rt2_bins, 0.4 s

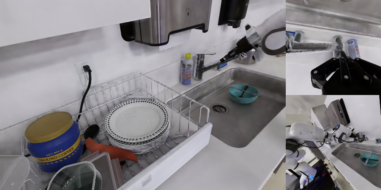R 741 -256 158, 67 11 -73, -16 99 0, 1. Camera 294 617 519, 70 -47 -54, -60 -80 -9

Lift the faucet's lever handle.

0 150 137 144 128 128 128 252
